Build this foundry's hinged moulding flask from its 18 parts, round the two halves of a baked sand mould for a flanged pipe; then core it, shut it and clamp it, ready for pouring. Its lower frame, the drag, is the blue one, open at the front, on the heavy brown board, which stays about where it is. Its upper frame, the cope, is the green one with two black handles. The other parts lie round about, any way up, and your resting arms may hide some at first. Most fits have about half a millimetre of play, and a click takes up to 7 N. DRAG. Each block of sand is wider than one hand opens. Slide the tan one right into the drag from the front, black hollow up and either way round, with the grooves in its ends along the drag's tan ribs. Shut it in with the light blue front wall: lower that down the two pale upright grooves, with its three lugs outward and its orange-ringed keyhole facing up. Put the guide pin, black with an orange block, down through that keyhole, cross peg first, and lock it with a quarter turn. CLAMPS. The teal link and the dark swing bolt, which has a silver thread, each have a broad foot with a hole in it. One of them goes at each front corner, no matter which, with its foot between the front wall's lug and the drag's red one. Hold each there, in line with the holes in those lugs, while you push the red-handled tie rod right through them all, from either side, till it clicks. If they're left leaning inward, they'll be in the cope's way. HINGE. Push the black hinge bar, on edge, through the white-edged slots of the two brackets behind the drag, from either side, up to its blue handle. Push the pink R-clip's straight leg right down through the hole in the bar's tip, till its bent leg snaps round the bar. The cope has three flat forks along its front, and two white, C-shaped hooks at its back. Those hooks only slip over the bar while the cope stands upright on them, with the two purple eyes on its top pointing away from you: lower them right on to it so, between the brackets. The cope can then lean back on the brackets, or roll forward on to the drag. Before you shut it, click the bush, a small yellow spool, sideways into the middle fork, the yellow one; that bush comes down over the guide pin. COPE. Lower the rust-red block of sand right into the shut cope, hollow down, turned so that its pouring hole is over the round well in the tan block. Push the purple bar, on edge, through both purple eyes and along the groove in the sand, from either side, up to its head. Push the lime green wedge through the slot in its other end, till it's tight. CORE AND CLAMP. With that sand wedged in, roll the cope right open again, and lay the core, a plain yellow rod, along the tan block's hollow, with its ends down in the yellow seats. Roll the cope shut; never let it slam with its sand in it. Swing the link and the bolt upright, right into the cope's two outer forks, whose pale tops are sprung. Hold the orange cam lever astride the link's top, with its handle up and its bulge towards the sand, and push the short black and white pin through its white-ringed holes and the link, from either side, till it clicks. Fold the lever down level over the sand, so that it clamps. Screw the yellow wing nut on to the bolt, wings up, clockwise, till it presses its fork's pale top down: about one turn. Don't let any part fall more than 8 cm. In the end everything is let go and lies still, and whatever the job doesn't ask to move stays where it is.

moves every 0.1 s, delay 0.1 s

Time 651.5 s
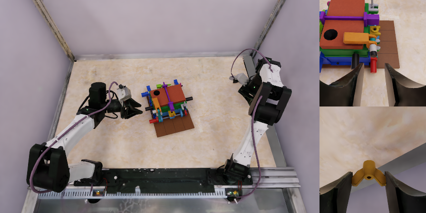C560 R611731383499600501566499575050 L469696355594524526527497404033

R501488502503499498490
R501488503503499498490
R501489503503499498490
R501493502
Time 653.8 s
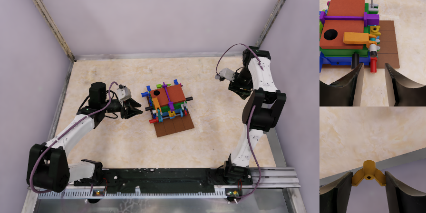C560 R592710382501600507535494593050 L469696355594524526527497404033

R458489484496476499490
R452486484497474500490
R453484484497474500490
R456485483497474499490
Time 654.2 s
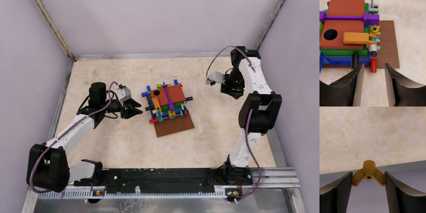C560 R580707380500600505514495599050 L469696355594524526527497404033

R458488483497474499490
R457488483497474499490
R458488483497474499490
R458488483496474499490
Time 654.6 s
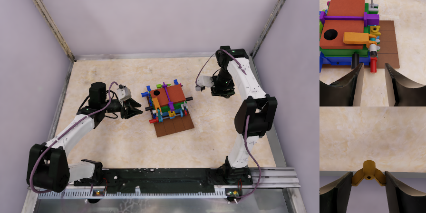C560 R566703378500600506488495599050 L469696355594524526527497404033

R459487484497474499490
R458485486498474499490
R459483488499474499490
R459483488499474499490
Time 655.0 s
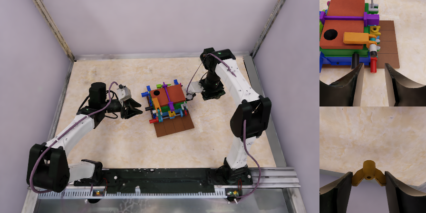C560 R552700374499600503462497593050 L469696355594524526527497404033

R459486488499474499490
R460490488498474498490
R459496488497474497490
R461501490496475497490
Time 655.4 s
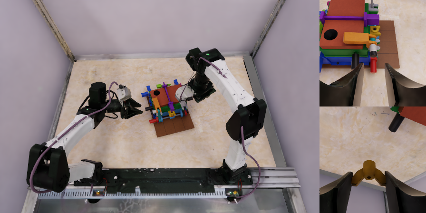C560 R538694372498600506440494580050 L469696355594524526527497404033

R472506492495482497490
R478512493495485497490
R482513494496487497490
R480513494497487497490
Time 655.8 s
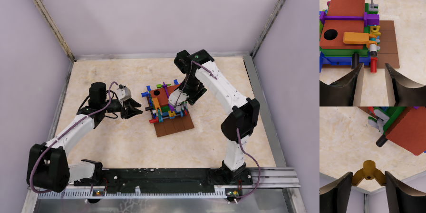C560 R529693370498600505426495567050 L469696355594524526527497404033

R484512495497489498490
R487514497497491498490
R490515499497493498490
R489516499497493498490
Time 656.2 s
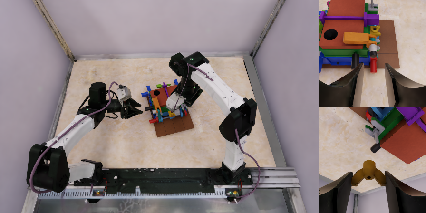C560 R525694368498600504420496559050 L469696355594524526527497404033

R488518498497493497490
R488518498497493498490
R489518499497494498490
R490519498497494498490
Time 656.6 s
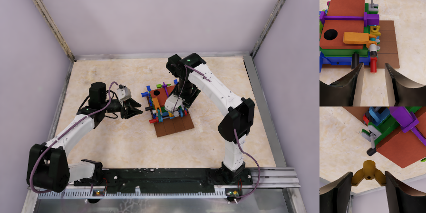C560 R522695368498600504416496555050 L469696355594524526527497404033

R492518498497495498490
R494517498497496497490
R496515499497497498490
R497514499497498498490
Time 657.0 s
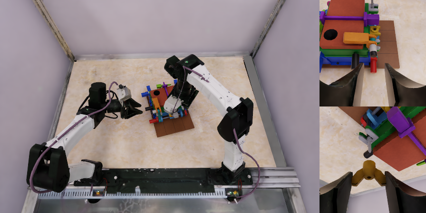C560 R521696368498600504415496552050 L469696355594524526527497404033

R497514499497498498490
R498514499497499498490
R498512498497499498490
R499508499
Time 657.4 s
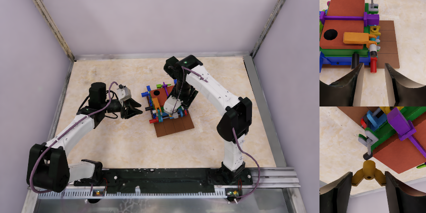C560 R520698368499600502414498552050 L469696355594524526527497404033

R499503499
hold
hold
R501498499
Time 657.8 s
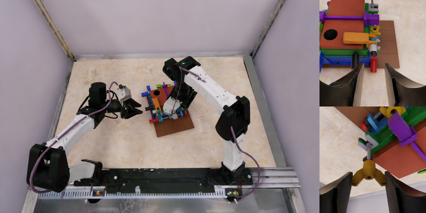C560 R520700368500600501414500551050 L469696355594524526527497404033

R501498499
R500498500
R500498500
R500498500
R500498500
R500498500
R500499500
R500501500
R500502500
R500503499
R500502500
R500502500
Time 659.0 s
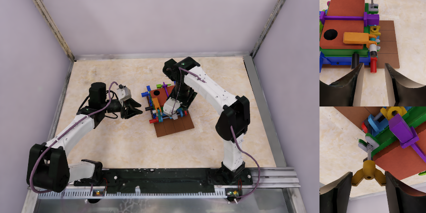C560 R520701368501600501414500551050 L469696355594524526527497404033

R500502500
R501502499
R501502499
R501501499
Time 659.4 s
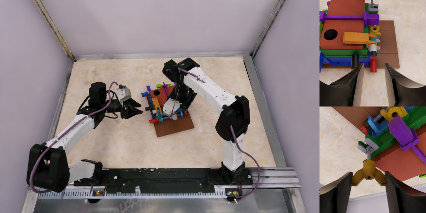C560 R520702368501600500414500551050 L469696355594524526527497404033

R501500500
R500499500
R500500500
R501502499
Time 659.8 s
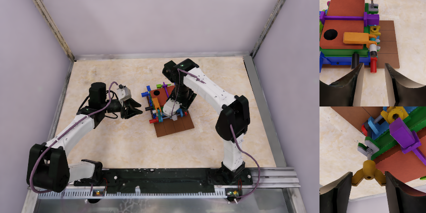C560 R520704368501600500414501551050 L469696355594524526527497404033

hold
hold
R500495501
R500494500
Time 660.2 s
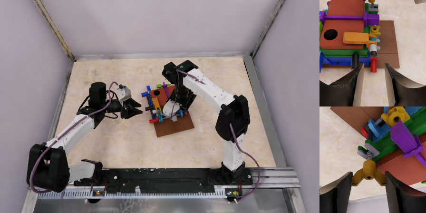C560 R520706368501600500414501551050 L469696355594524526527497404033

R500494500
R501495500
R501498500
hold
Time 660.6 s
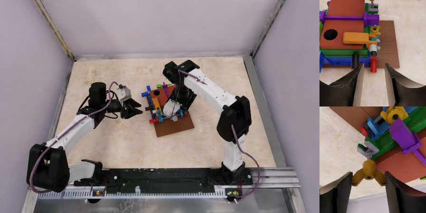C560 R520704368500600501414499551050 L469696355594524526527497404033

hold
hold
R500507500
R501513500498500500490
R501515500
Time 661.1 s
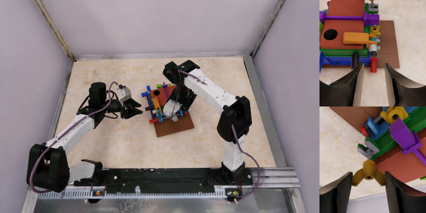C560 R520705367500600501414500551050 L469696355594524526527497404033

R500513501
R498508502500508501490
R497505502500516500490
R498503502500523500490
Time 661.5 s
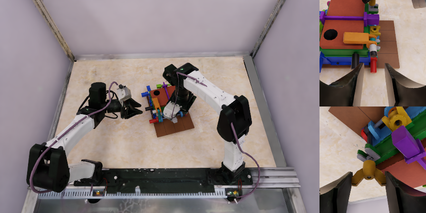C560 R520708367501600501415500553050 L469696355594524526527497404033

R498503502499528499490
R496503503499530499490
R496504503498531499490
R498506502498531498490
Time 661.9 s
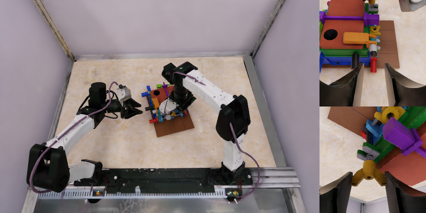C560 R520707368500600502428499569050 L469696355594524526527497404033

R498506503498532498490
R498506503498532498490
R498506503498532498490
R499506502498532498490
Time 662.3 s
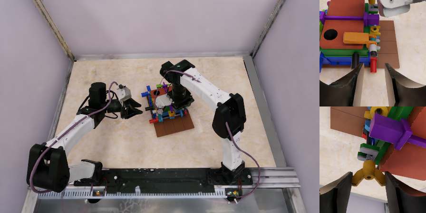C560 R519707368502600501452500588050 L469696355594524526527497404033

R499506503498532498490
R499506503498532498490
R499506503498532498490
R499507503498532498490
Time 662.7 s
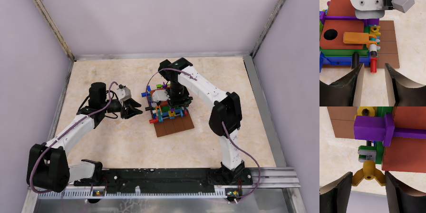C560 R518707368503600501473500596050 L469696355594524526527497404033

R500507503498532499490
R500507503498533499490
R500507503498533499490
R500507503498533499490
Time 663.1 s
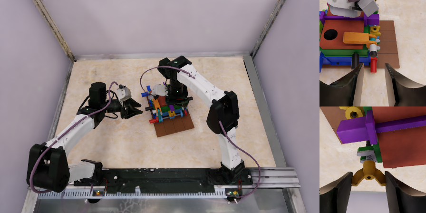C560 R518707369504600501499500600050 L469696355594524526527497404033

R500508503498533499490
R500508503497533499490
R500508503497533499490
R500508503497533499490
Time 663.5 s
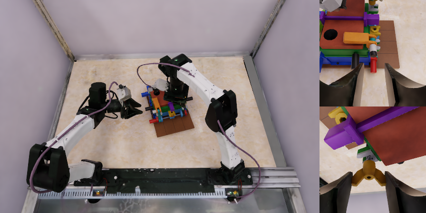C560 R518707370504600500526499597050 L469696355594524526527497404033

R501507502497533498490
R500507503497533499490
R500508503497533499490
R500508503497533499490
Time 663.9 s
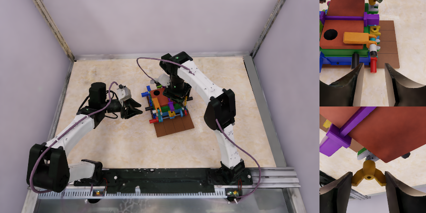C560 R518707370505600499551499586050 L469696355594524526527497404033

R500508503497533499490
R500508503497532499490
R500508503497532499490
R500508503497533499490
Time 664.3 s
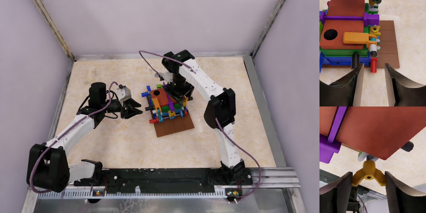C560 R518708371505600497574498567050 L469696355594524526527497404033

R499508503497533499490
R499508503497533499490
R500508503497533499490
R500508503497533499490
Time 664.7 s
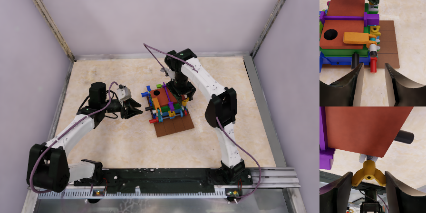C560 R519708372505600496588498548050 L469696355594524526527497404033

R500509503497533499490
R500509502497533499490
R501509501497533498490
R501508501497533499490
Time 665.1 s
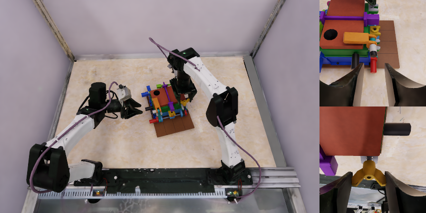C560 R519708372504600494597497523050 L469696355594524526527497404033

R500507502498533499490
R501505502498533499490
R501505502499533499490
R501505502499533499490
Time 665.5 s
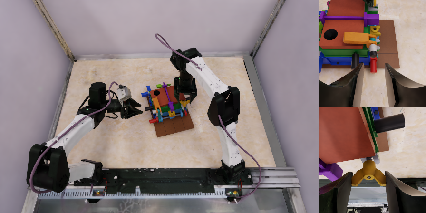C560 R520709372504600492600496496050 L469696355594524526527497404033

R500505502499533499490
R500506502499533499490
R500506502499533500490
R500506502499533500490
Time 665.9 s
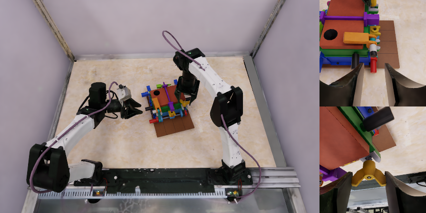C560 R520709372503600492595495470050 L469696355594524526527497404033

R500506503499533500490
R500506503498533499490
R501506503498533499490
R501506503498533499490
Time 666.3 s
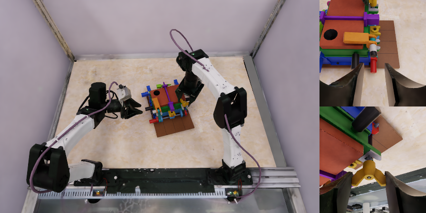C560 R521709372501600491584494445050 L469696355594524526527497404033

R501506502499533499490
R501506502499533499490
R501506503499533499490
R500506503499533499490
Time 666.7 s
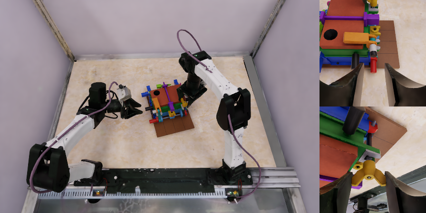C560 R522709371500600491566494425050 L469696355594524526527497404033

R500506503499533499490
R500507503499533499490
R499506503499532499490
R499507503498532499490
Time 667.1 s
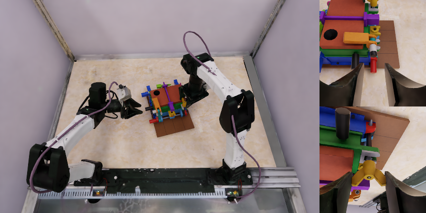C560 R522709371498600492543494410050 L469696355594524526527497404033

R499507503498533499490
R500507503498533499490
R500507502499533499490
R500506502498525499490
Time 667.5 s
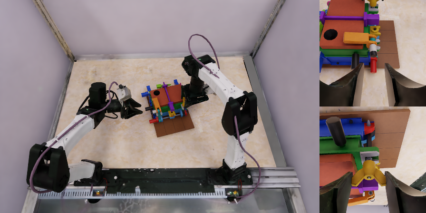C560 R523709371497600493518493402050 L469696355594524526527497404033

R500506502498517499490
R499506503498510500518
R499506502498507500518
R499506501498505500517
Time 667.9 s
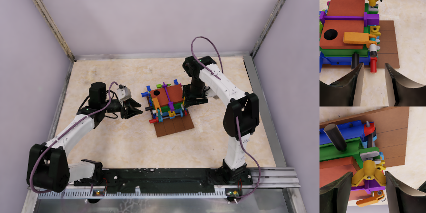C560 R523709371497600493503494400057 L469696355594524526527497404033

R499505501498504500500
R499505500498503500500
R499505500
R500505500
